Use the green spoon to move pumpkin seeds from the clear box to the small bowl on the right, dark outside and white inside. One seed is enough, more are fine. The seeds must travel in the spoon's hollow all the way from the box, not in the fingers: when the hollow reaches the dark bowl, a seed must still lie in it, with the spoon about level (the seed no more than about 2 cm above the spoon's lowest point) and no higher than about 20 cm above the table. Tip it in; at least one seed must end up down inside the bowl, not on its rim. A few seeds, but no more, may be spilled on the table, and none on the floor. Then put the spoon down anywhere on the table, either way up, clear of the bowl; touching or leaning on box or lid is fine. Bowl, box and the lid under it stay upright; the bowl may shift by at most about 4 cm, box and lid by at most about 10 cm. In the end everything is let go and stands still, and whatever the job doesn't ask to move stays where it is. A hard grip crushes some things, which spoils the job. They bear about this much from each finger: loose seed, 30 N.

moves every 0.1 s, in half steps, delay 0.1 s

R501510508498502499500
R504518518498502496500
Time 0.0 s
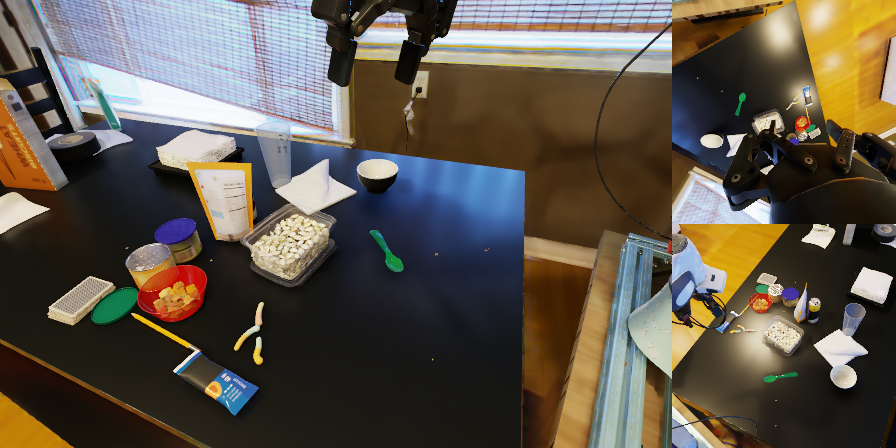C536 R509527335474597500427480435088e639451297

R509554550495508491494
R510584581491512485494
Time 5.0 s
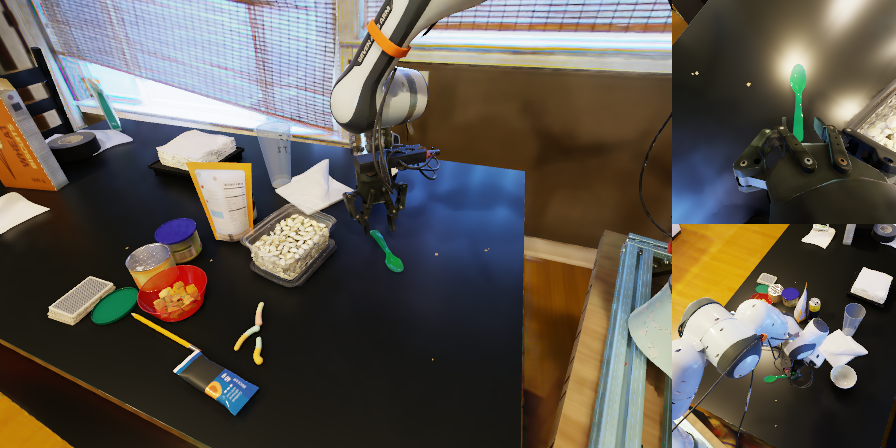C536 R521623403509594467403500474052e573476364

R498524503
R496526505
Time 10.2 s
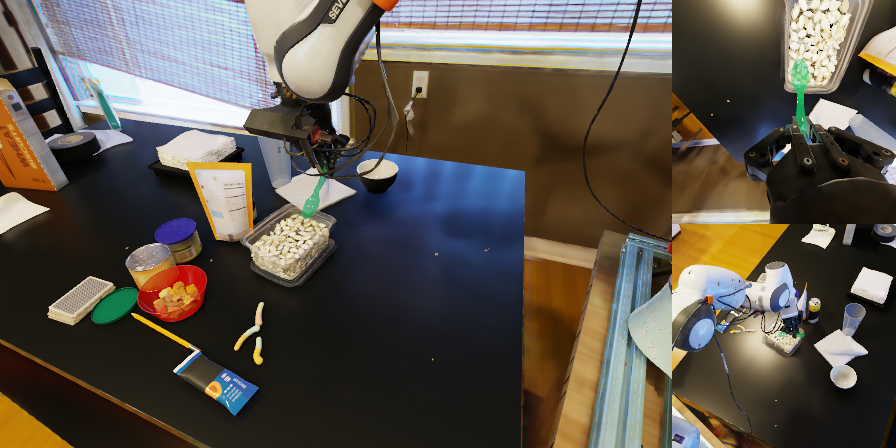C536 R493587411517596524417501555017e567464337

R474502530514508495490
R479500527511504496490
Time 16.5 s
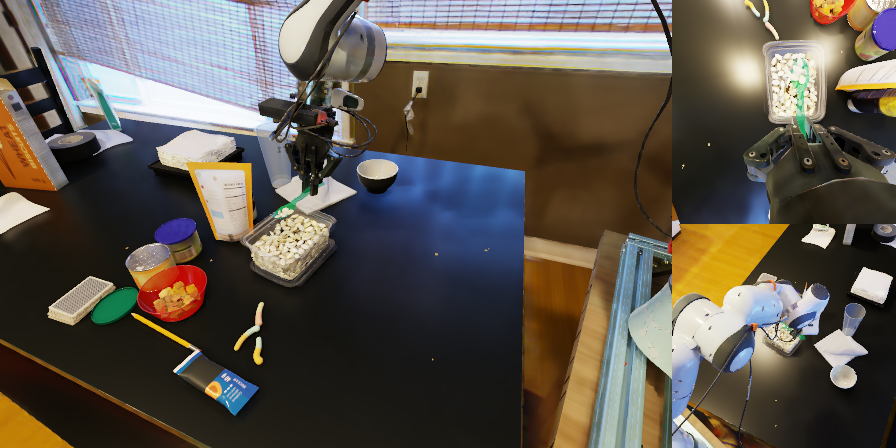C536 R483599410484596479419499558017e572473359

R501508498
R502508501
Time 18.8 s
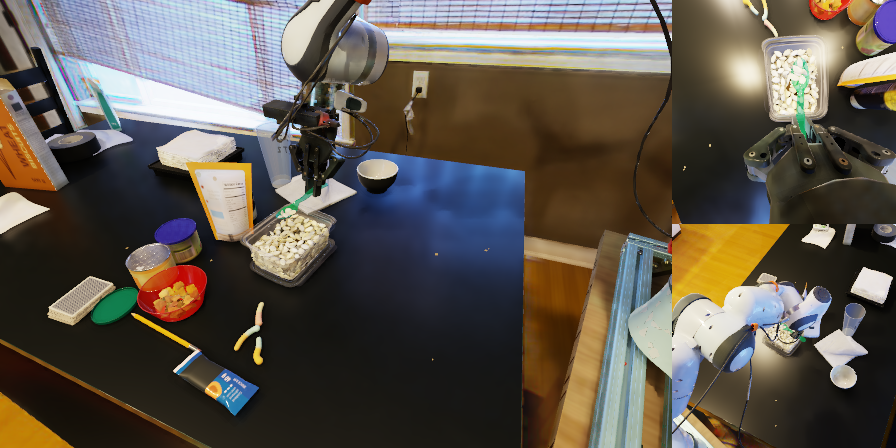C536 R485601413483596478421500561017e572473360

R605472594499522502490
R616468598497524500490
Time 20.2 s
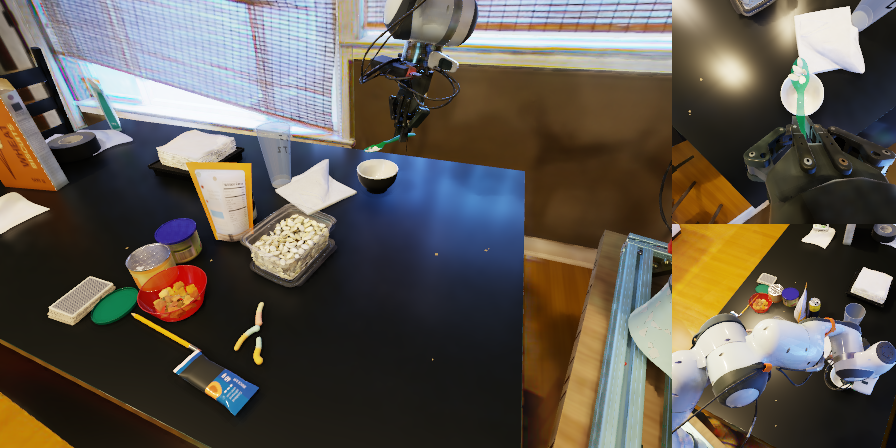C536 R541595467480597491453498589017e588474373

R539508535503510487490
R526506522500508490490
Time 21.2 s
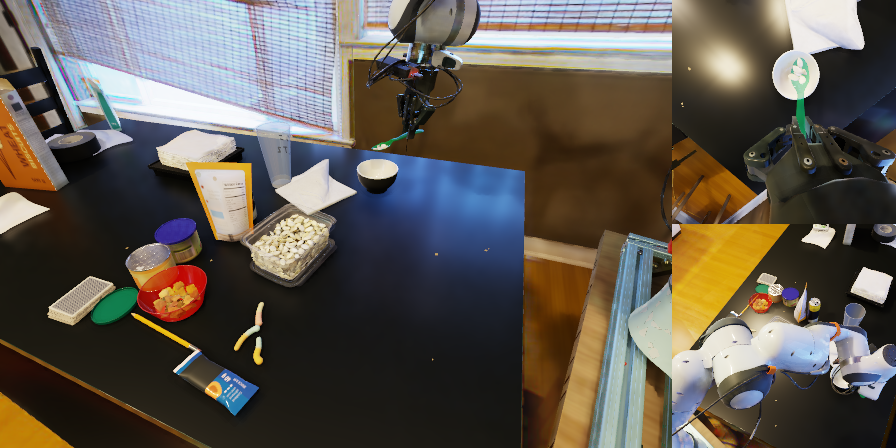C536 R546596473485599494458499591017e588477375

R506500499
hold
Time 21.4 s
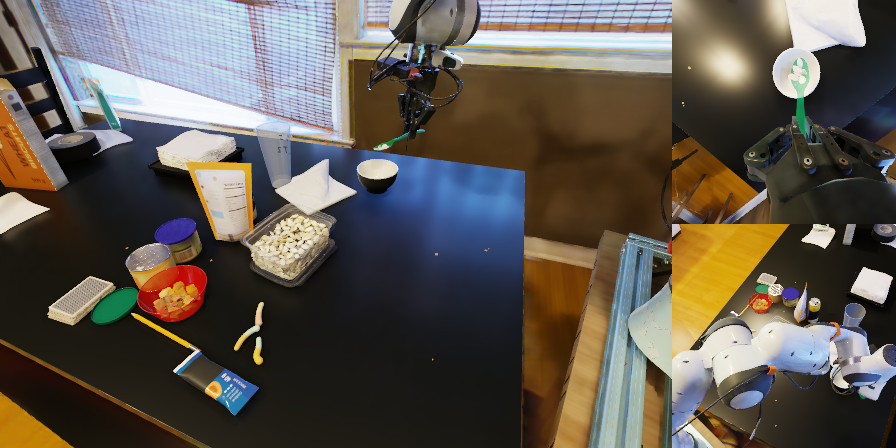C536 R547596473485599494459500591017e588477375

hold
hold
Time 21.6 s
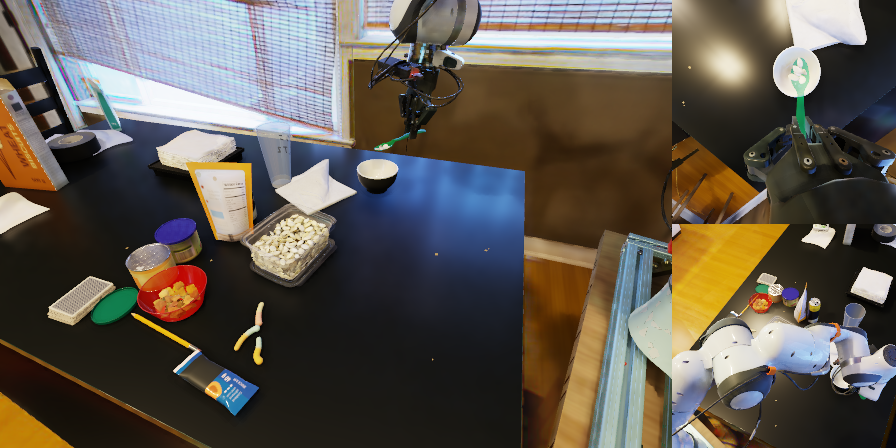C536 R548596473486599494459500591017e588477375

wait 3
R499504504505500486490
R503508512511500473490
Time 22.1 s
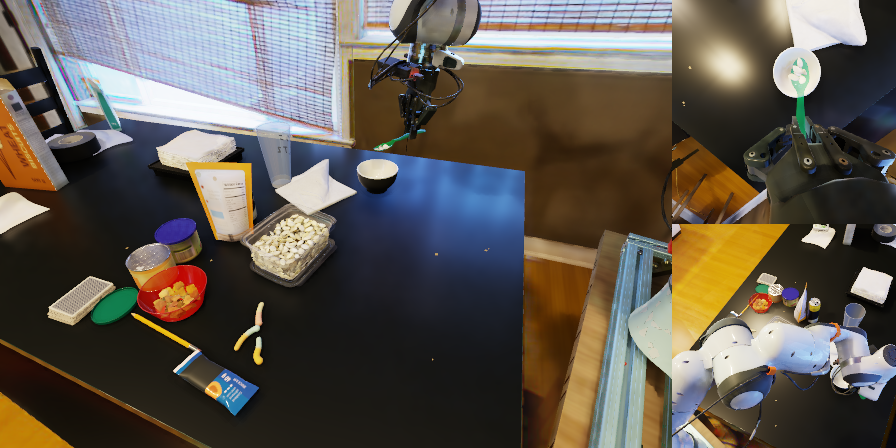C536 R548596473486599494459500591017e588477375

R500510513518500461490
R496512512523500454490
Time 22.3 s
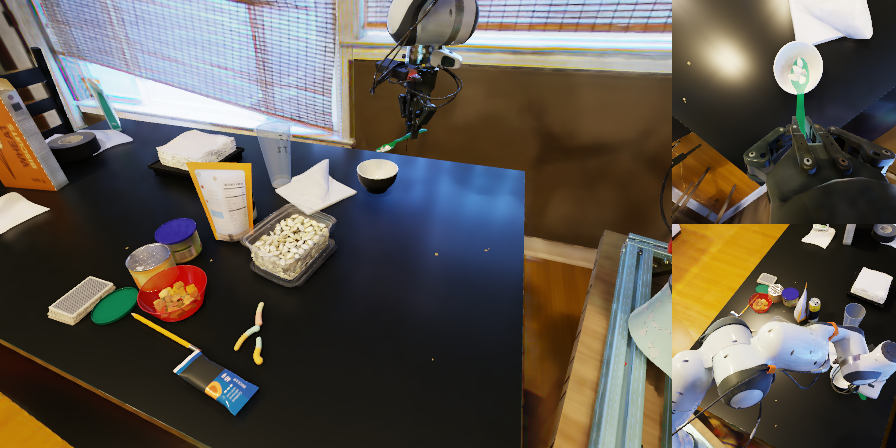C536 R549597473493600495459501591017e586477375

R490510510527498452490
R489508511528498454490
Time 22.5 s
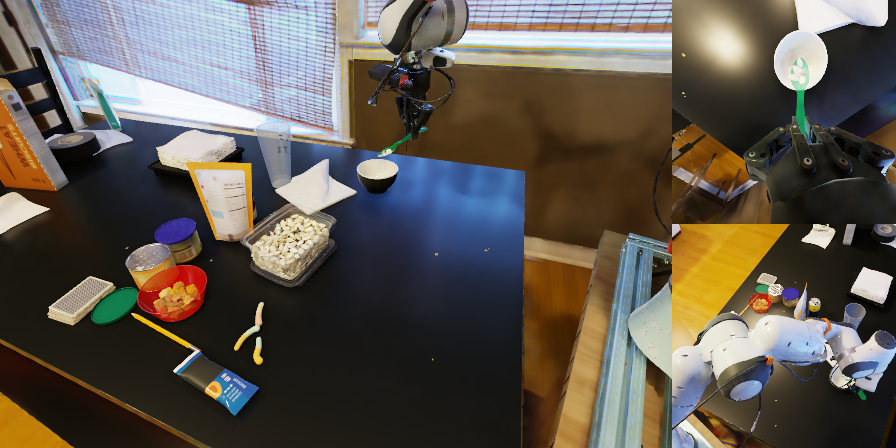C536 R549597473505600499459503591017e582477373

R486500512528498454490
R484494511528498454490
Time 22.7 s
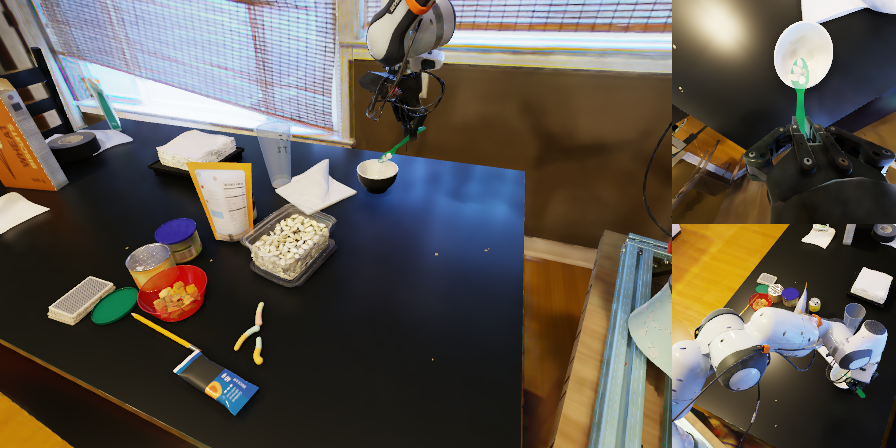C536 R548598472518598505459503591017e577478370

R478488508528498454490
R473482502527498452490
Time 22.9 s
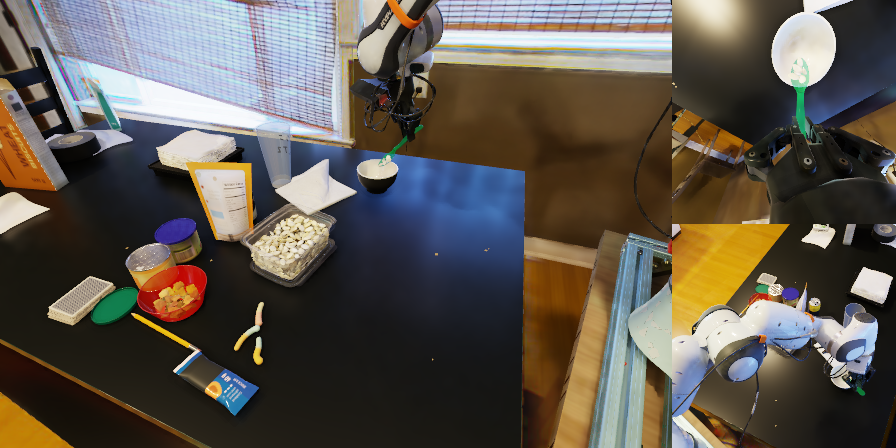C536 R547597472529595512459501591017e572480367

R470480500526500454490
R472480501522500459490
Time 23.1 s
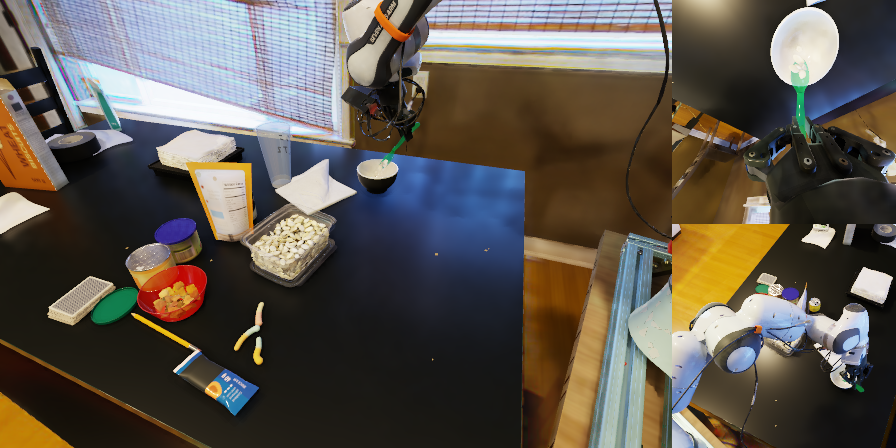C536 R545596472540590517459501591017e567482364

R475482503518498463490
R485488509514498475490
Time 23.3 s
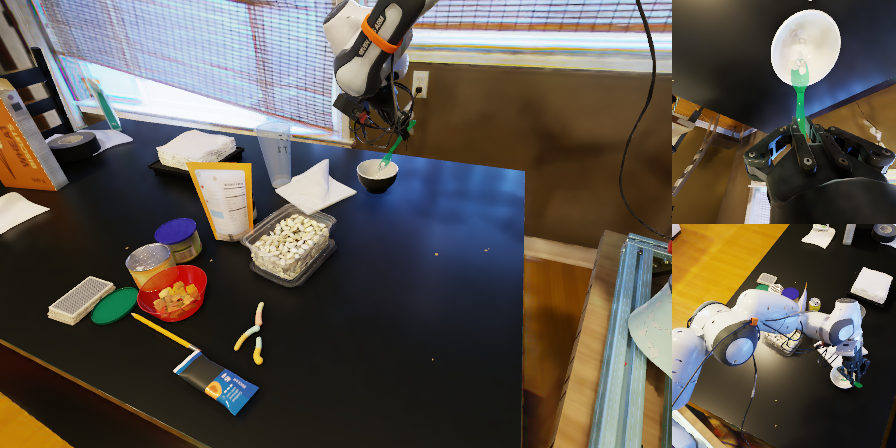C536 R543595470549584522459500591017e562485362

R489490511512498479490
R490488510510498480490
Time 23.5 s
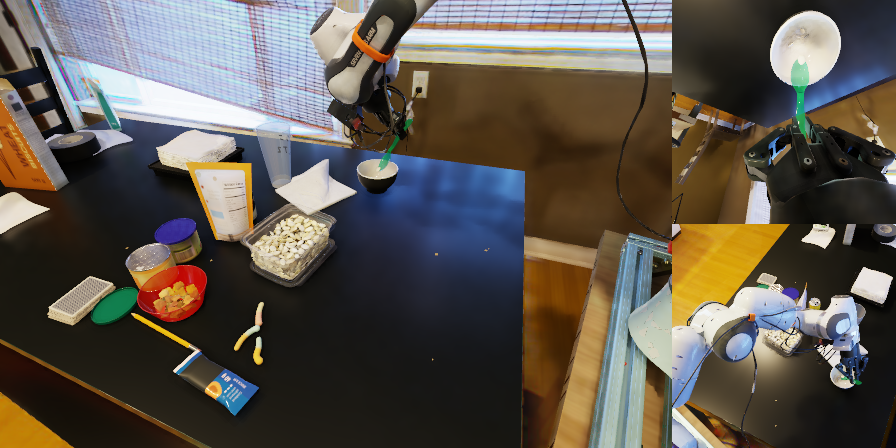C536 R541594470555580524459500591017e559487360

R488486506510498480490
R480486502510498480490
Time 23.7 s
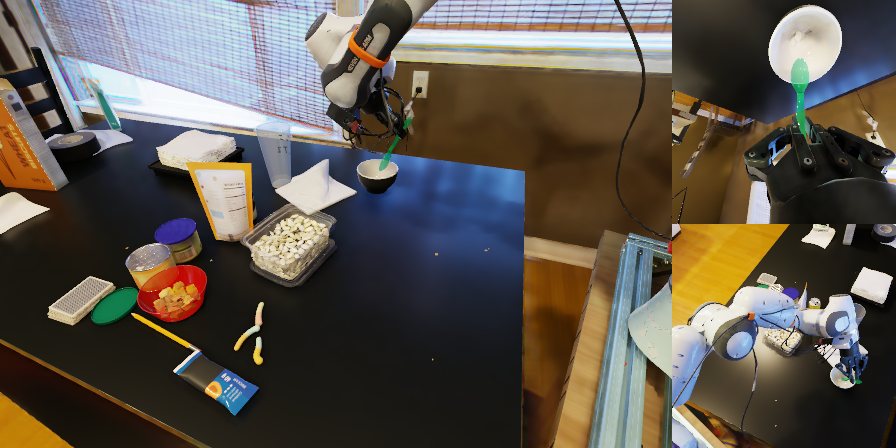C536 R541593470558577526460500591017e558489360

R480488500510496480490
R483492502507496485490
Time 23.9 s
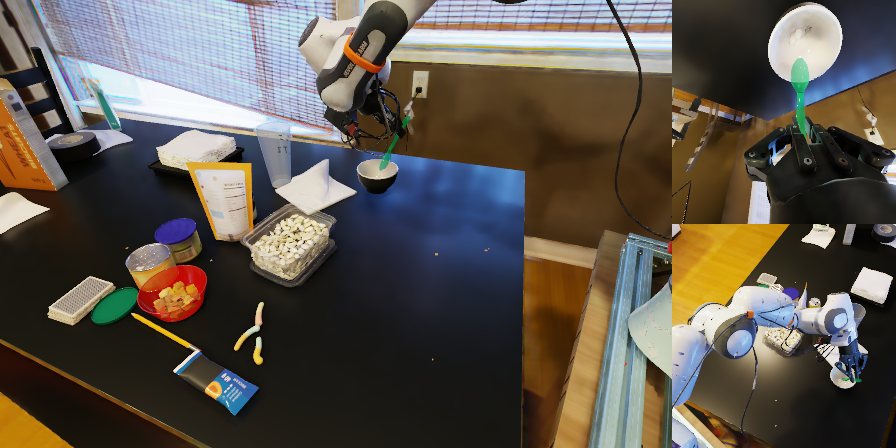C536 R540593470562574527460500592017e556491359

R489496504505496491490
R492496507504498495490
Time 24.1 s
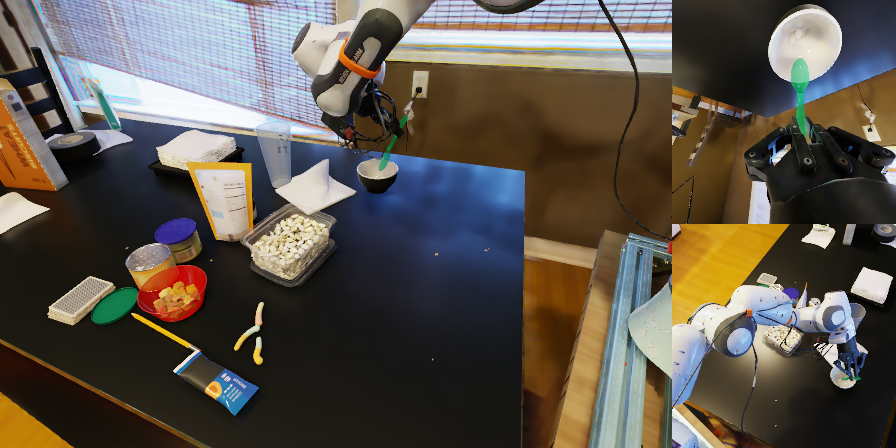C536 R539592469564571529459500591017e555492358

R497494508
R496494505
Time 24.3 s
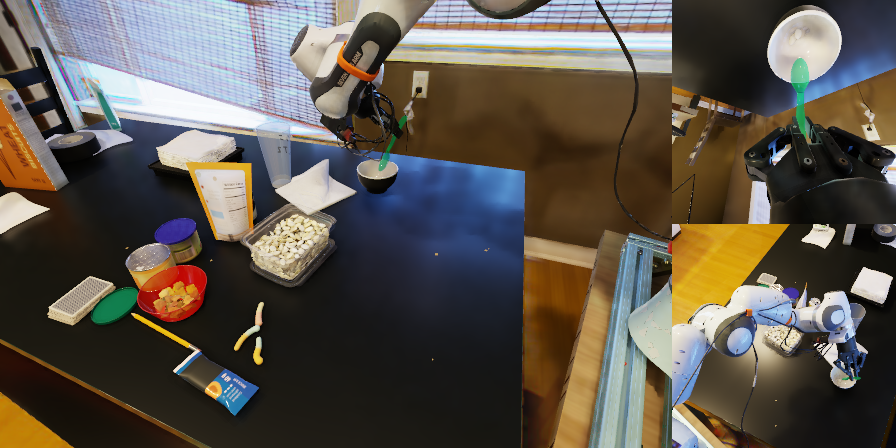C536 R539593470564571529459499591017e554493358

R496496502
R494500498
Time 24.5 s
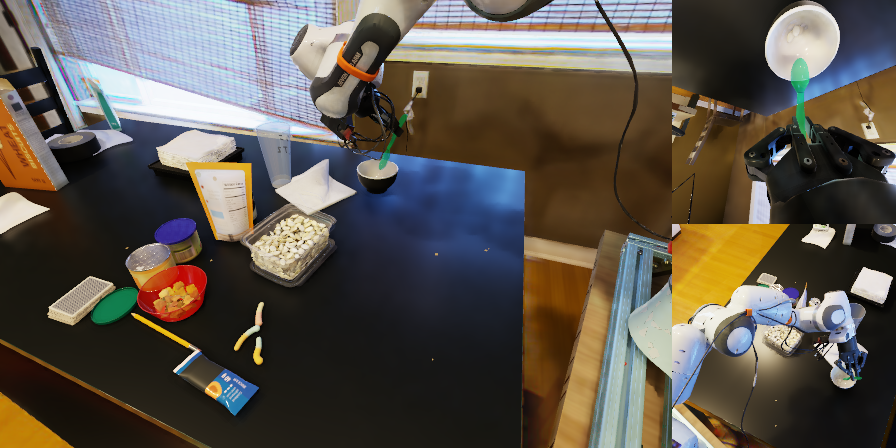C536 R539592471565570530459499591017e554493358

R497502498
hold
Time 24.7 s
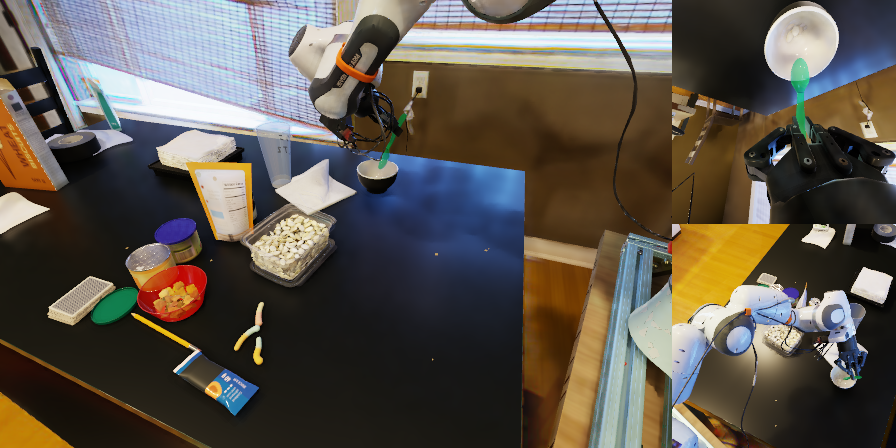C536 R539592470565569531459498591017e554494358

hold
hold
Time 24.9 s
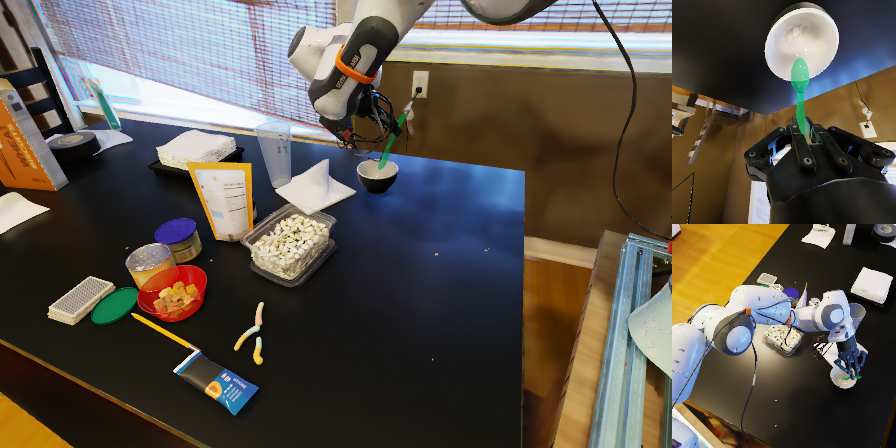C536 R539592470565569531459499591017e553494358

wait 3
R499500494496500505490
R499498492494498508490
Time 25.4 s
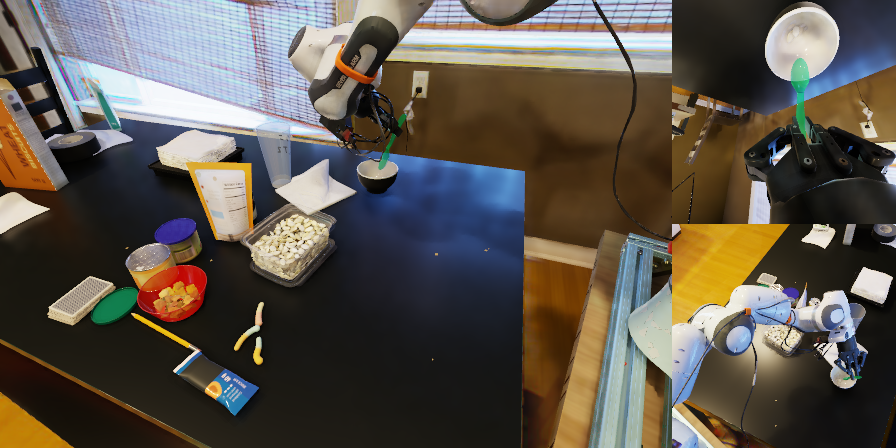C536 R539592470565569530459499591017e553494358

R502494478486498525490
R503488464481498541490
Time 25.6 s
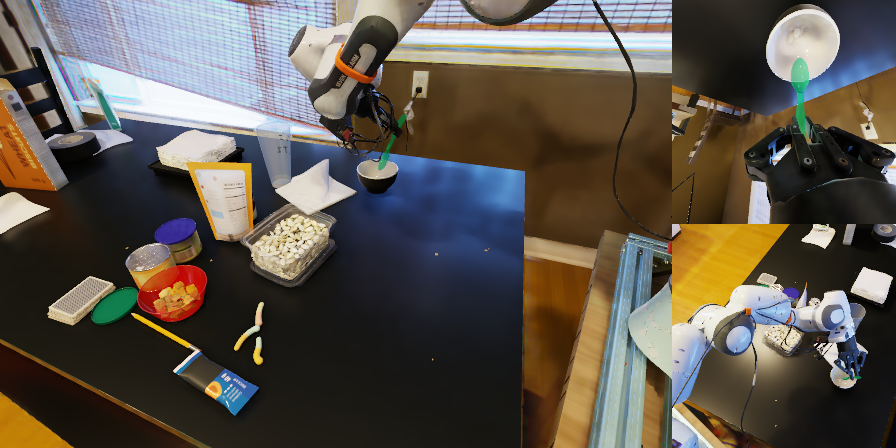C536 R538592470564571529459500591017e554493358

R507488445474500556490
R512486423471500566490
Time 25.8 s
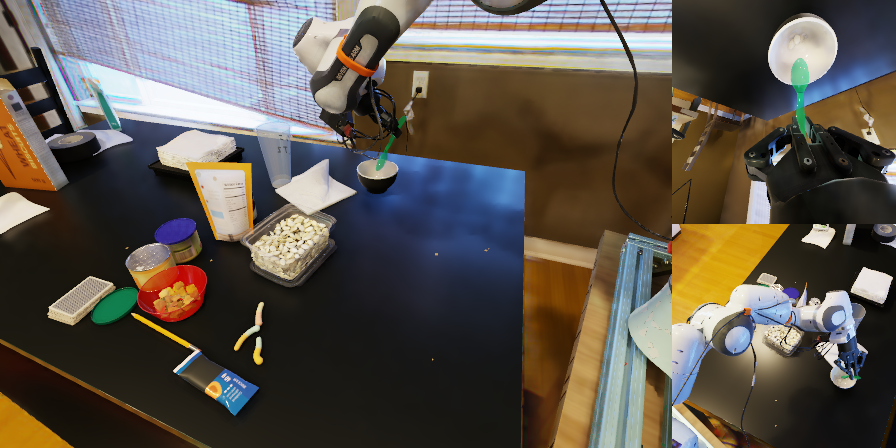C536 R538592469559576526459500591017e556490358

R512494400468498571490
R511502382469498572490
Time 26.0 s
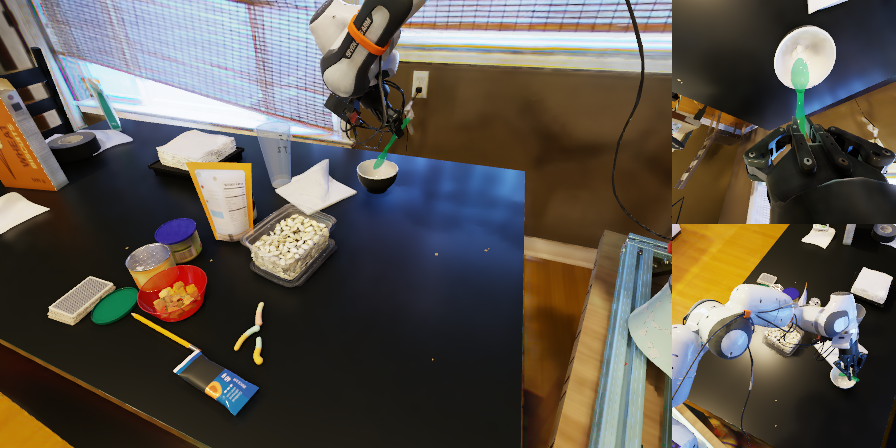C536 R539592466547586520460500592017e561483358

R512516360469496572490
R514526349470496571490
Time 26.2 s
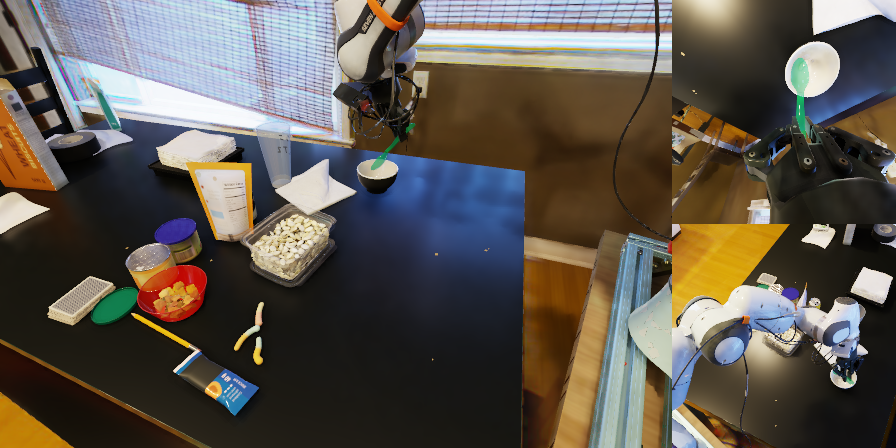C536 R540593460531594512460501592017e568475358

R515542344473498570490
R518552347474498569490
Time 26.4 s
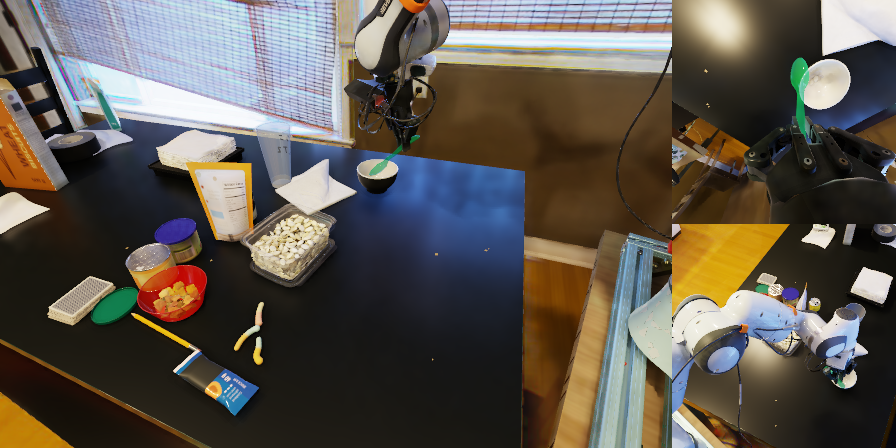C536 R541597451514599504460502591017e575469358

R516572371479498560490
R518586398484498551490
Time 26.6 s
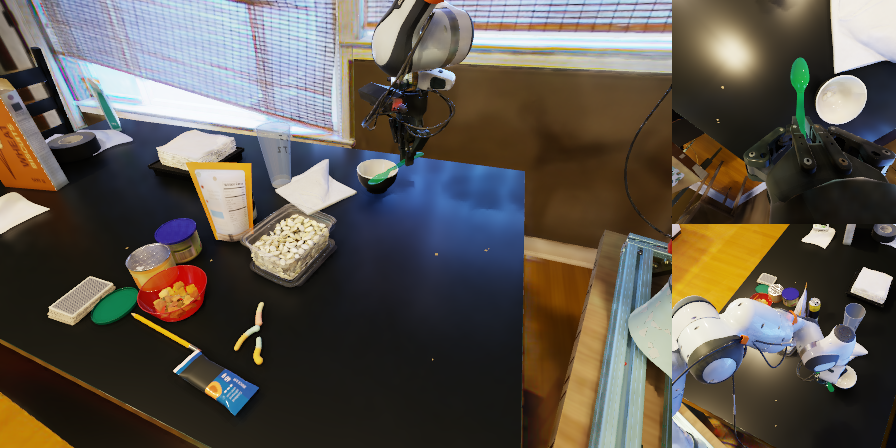C536 R541602441496600495459503591017e581465358

R515596428491500538490
R510604452492500529490
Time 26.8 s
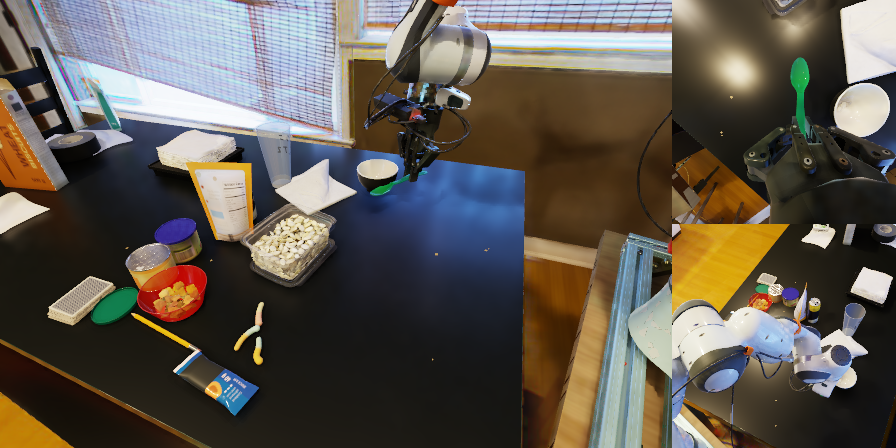C536 R542609434482598489459503591017e585465361

R505598471497500518490
R502590484500500510490
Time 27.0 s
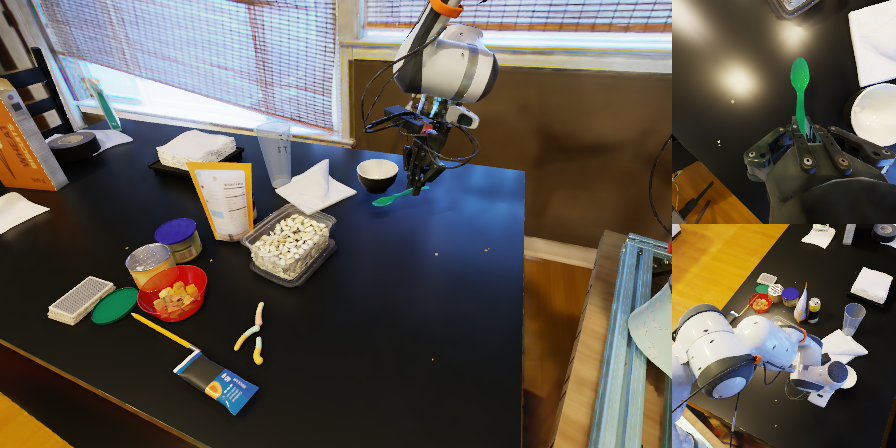C536 R543616431475596486459502591017e587468365

R496568495
R492548501
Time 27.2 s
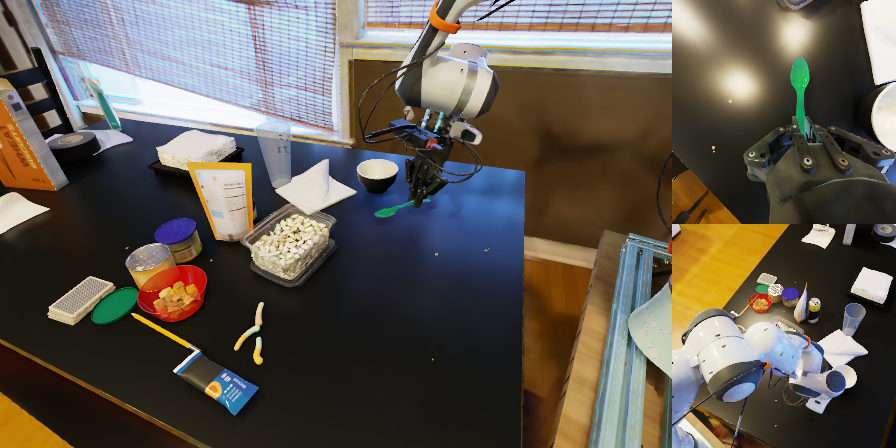C536 R544623429472595485458502591017e587471369

R492528504
R494514505
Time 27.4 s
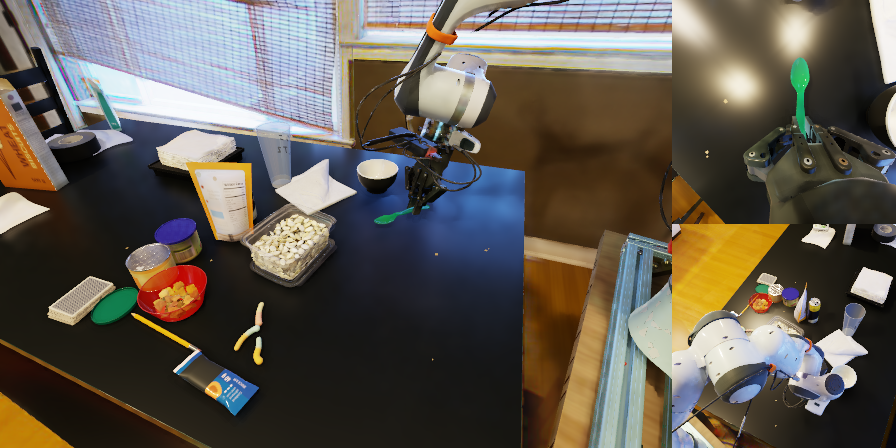C536 R544627429472595485458502591017e586474371

R496504505
R499500504
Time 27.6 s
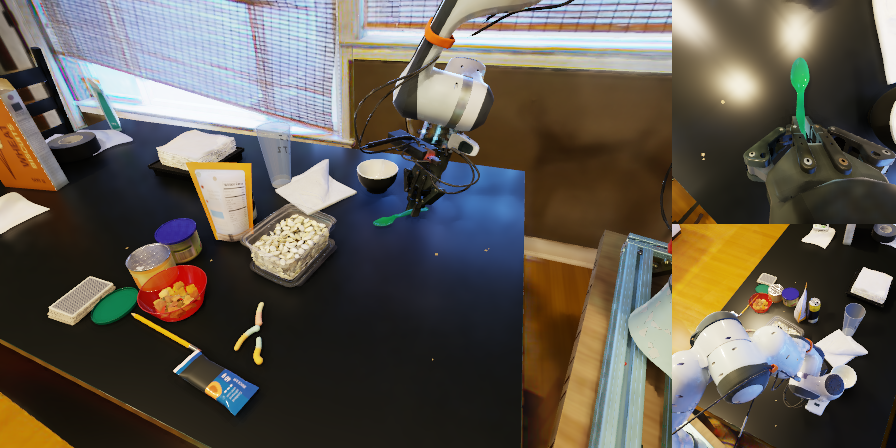C536 R543628429472595485458502591017e586474372

hold
hold
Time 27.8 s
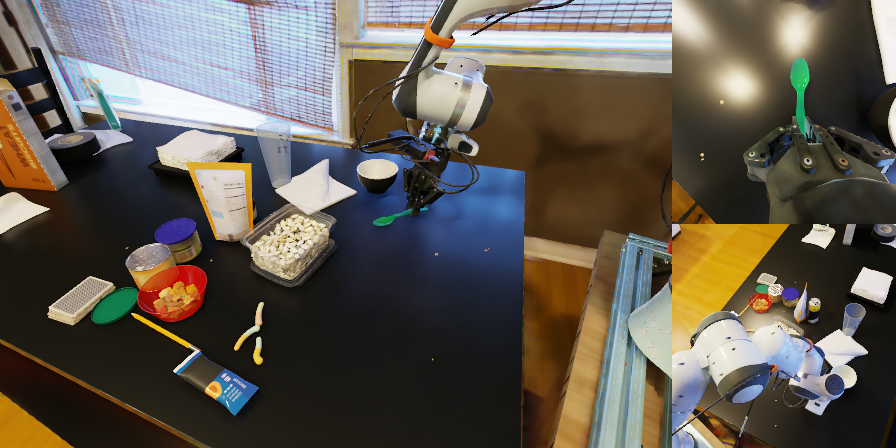C536 R543628429472595485458502591017e586475372

hold
R504502495
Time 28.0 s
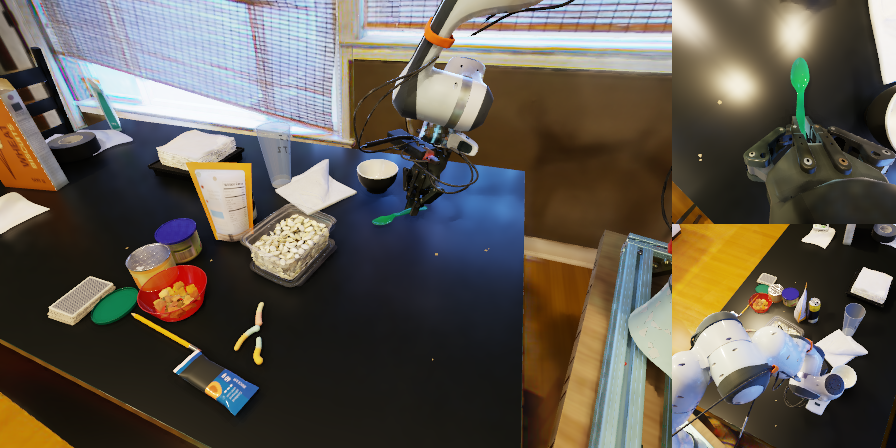C536 R543628430471595486458501591017e586475372

R505502494
R505500494
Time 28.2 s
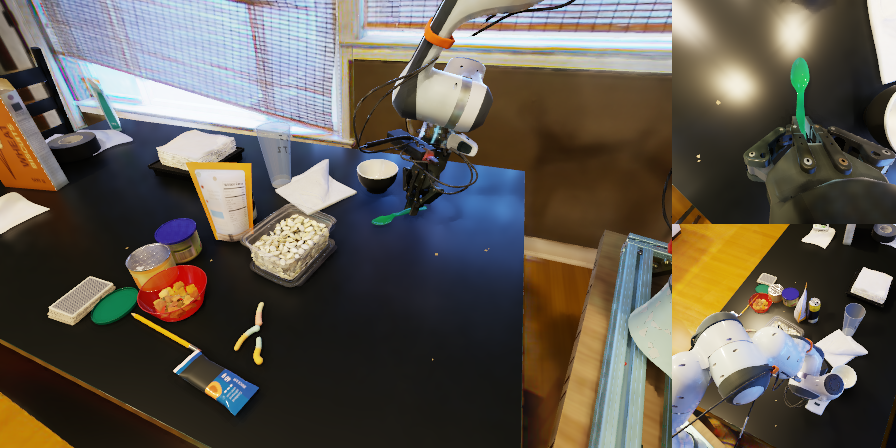C536 R543628430471595487459500591017e586475373

R504500495
R502498497
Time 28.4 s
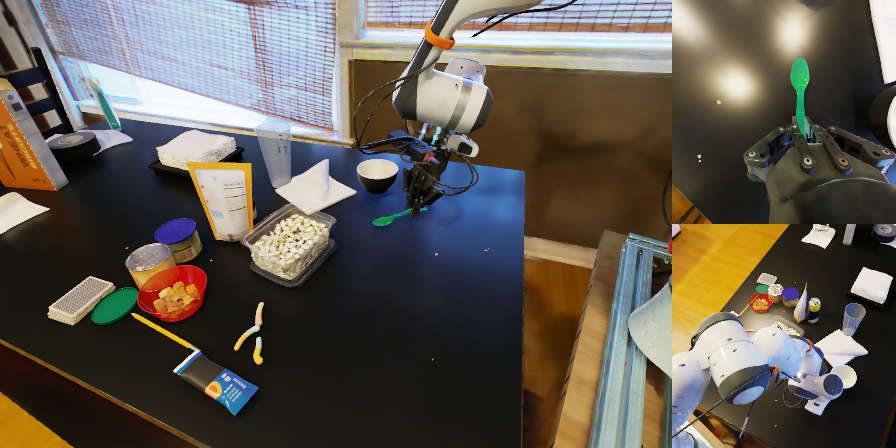C536 R543629429472595487459500591017e586475373

hold
hold
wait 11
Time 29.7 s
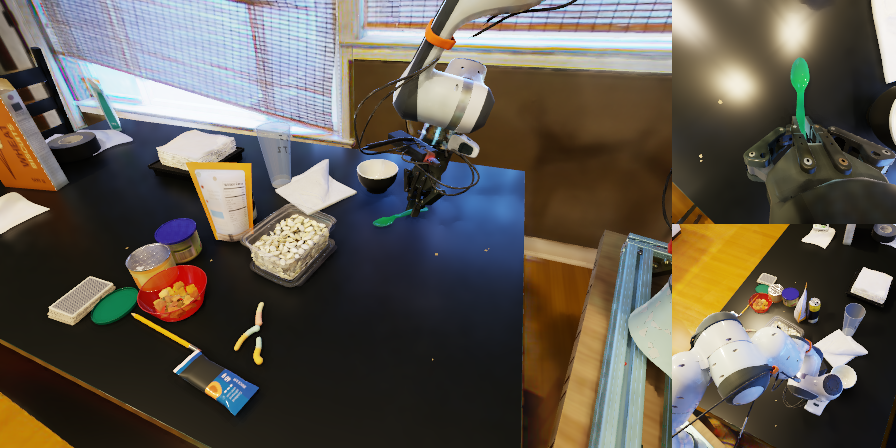C536 R543628429472595487459500591017e586474372

R500500500500500500534
R500500500500500500534
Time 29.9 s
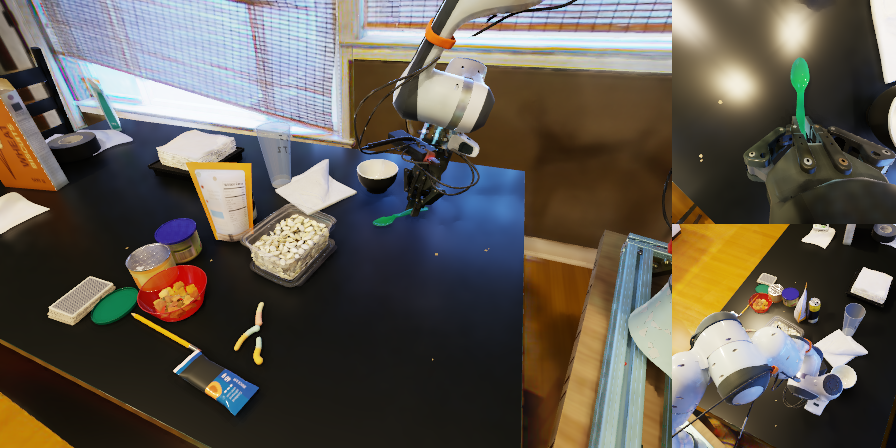C536 R543628429472595487459500591017e586474372

R500500500500500500533
R500500500500500500523
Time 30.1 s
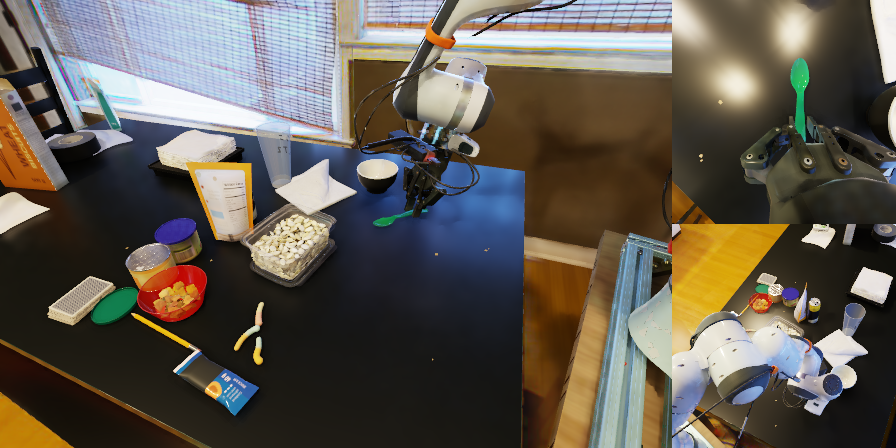C536 R543628429472595487459500591032e586474372

R500500500500500500514
hold
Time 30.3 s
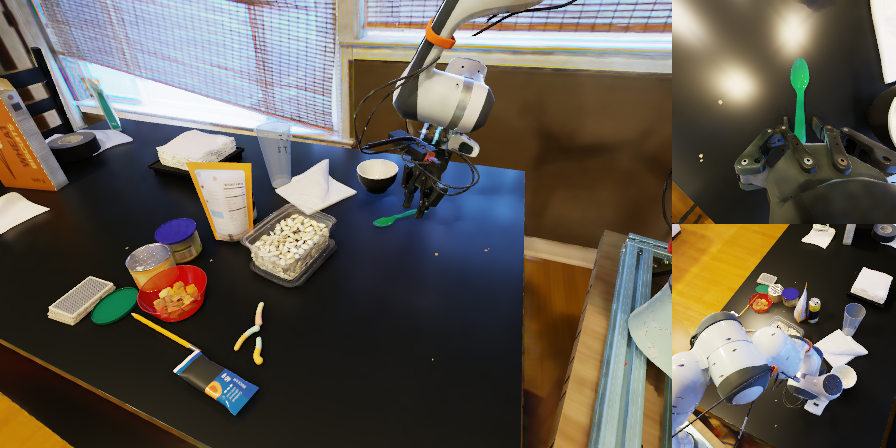C536 R543628429472595487459500591049e586474372

hold
hold
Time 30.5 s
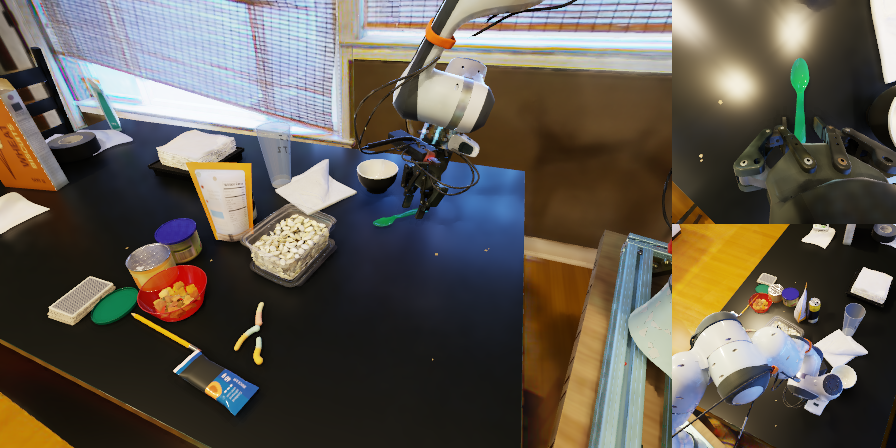C536 R543628429472595487459500591051e586474372

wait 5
R500486500
R500470500
R500432500
R500398497
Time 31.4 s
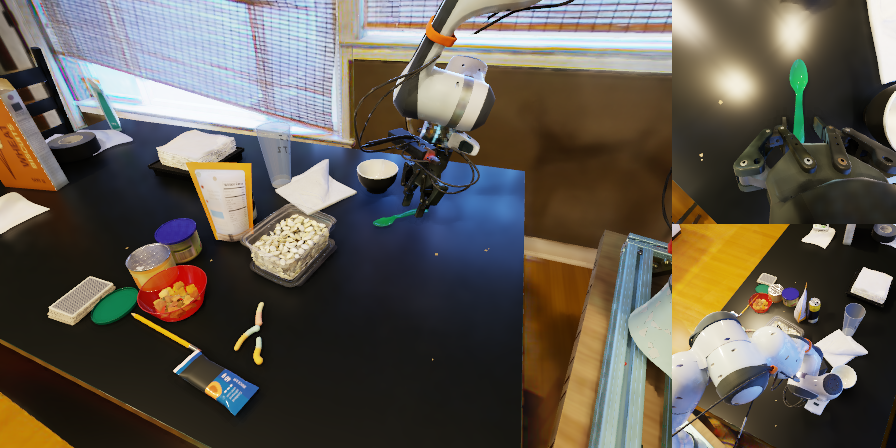C536 R543626430471595488459499591051e587473371

R501368493
R503352487
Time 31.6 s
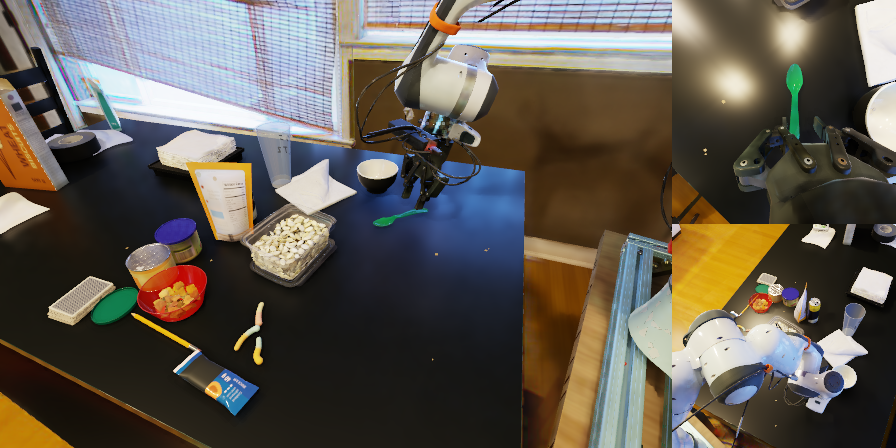C536 R543620431471595489458498591051e588469368

R503366482494502498500
R506390479494502498500
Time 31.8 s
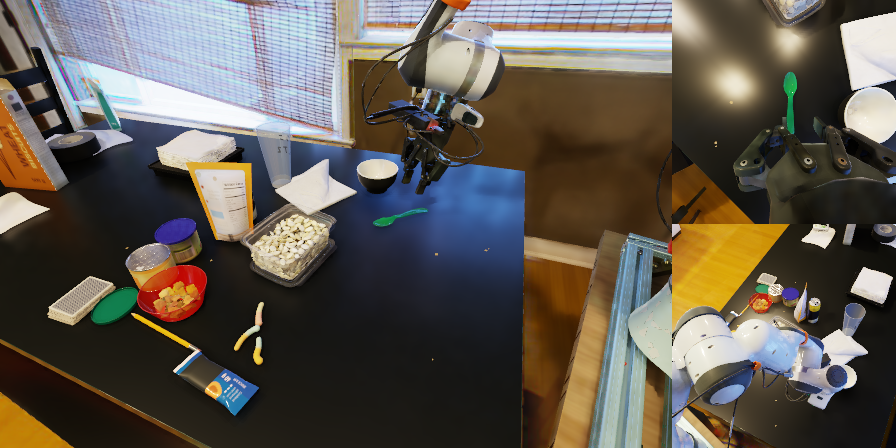C536 R542609432470595489458497591051e591464363

R506434479494502495500
R506470482494502495500
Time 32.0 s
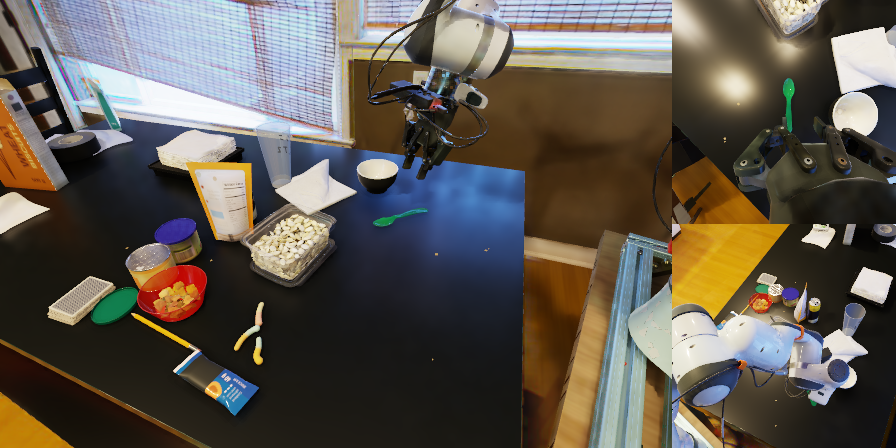C536 R542600431470595489458497591051e594460358

R505494484494502495500
R504504488494502495500
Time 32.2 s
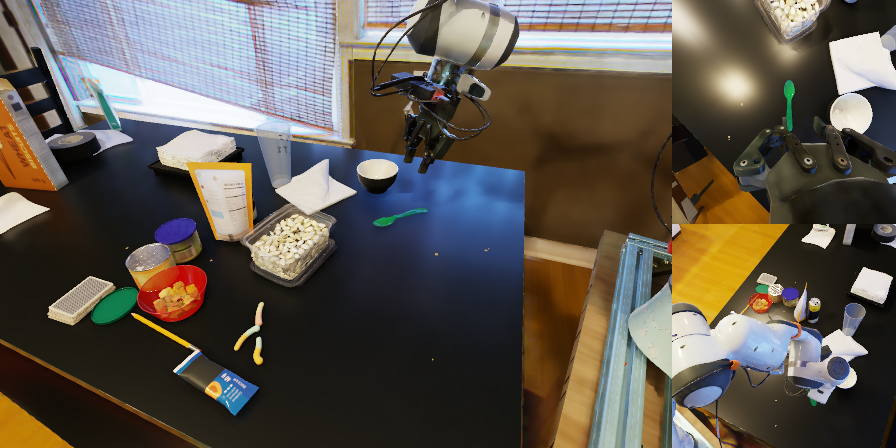C536 R543598430470595489458497591051e595458356

R503506492494502495500
R502502494494502495500
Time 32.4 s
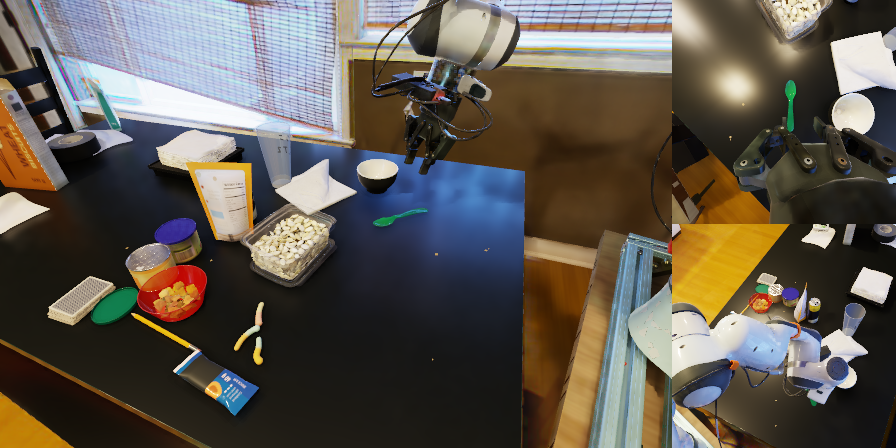C536 R543598430470595489458498591051e595458355

R500502497495502496500
hold
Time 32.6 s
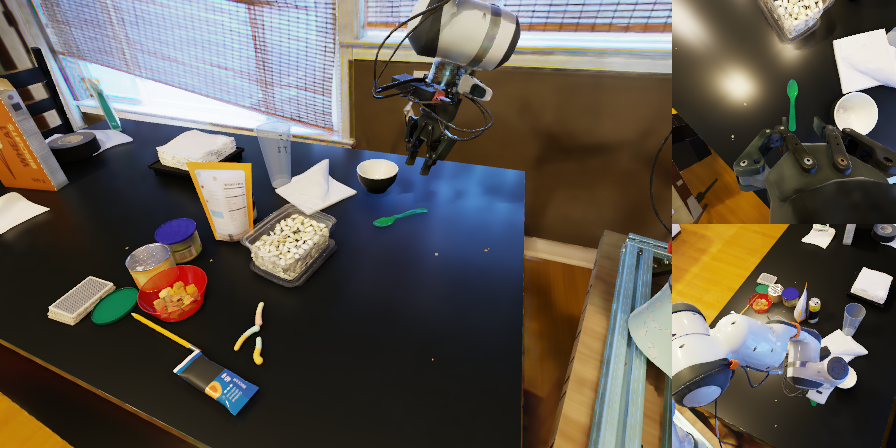C536 R544598429471595487458499591051e595458355

R496500505
R496498505
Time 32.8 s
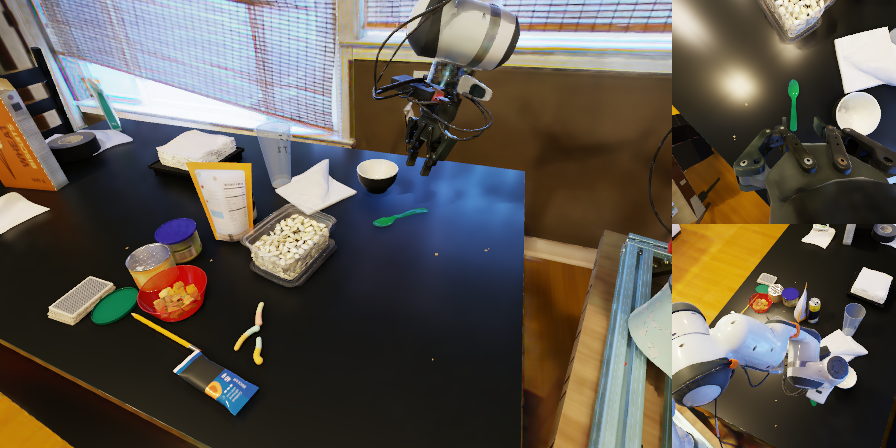C536 R544598428472595487459500591051e594458355

R498500506
R498502506
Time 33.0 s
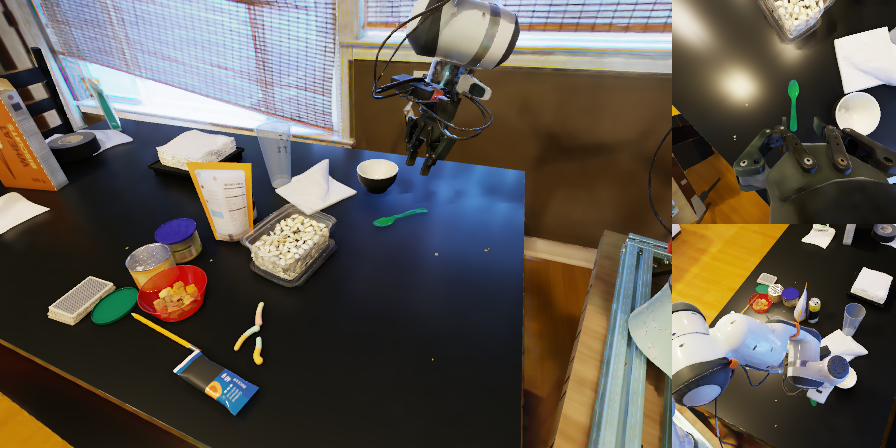C536 R543598429472595487459500591051e594458355

R498502503
R499504502
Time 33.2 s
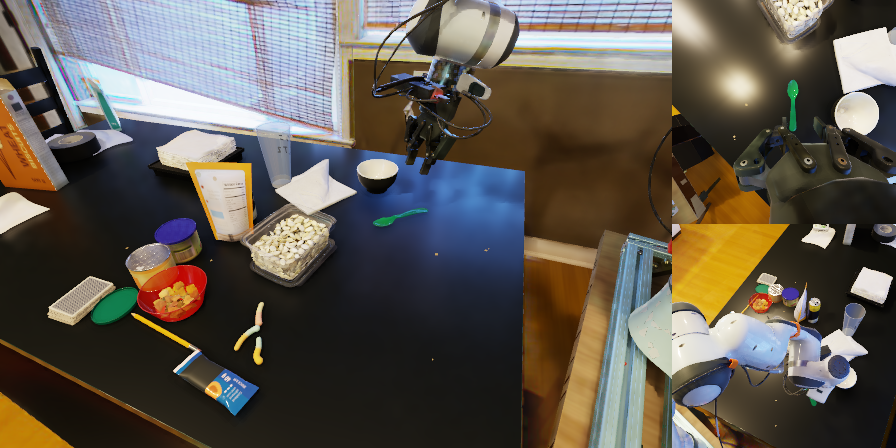C536 R543598429472595487459500591051e594458355

R499504502
R499504502
R499504502
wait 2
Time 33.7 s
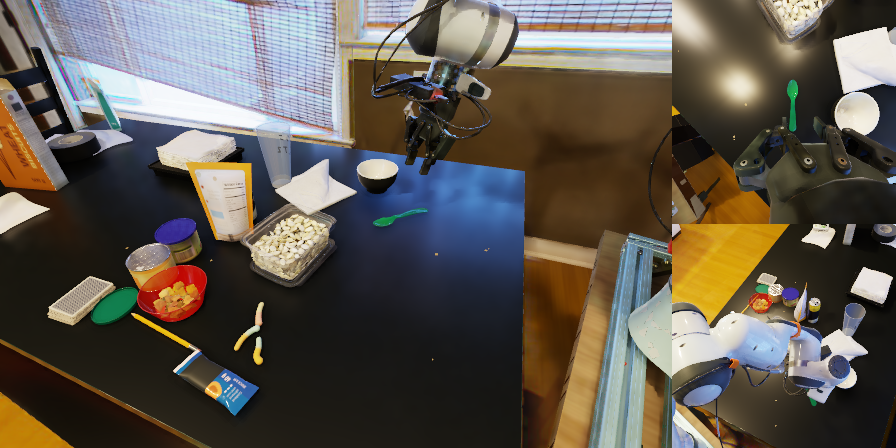C536 R543598429472595487459501591051e594458355

hold
hold
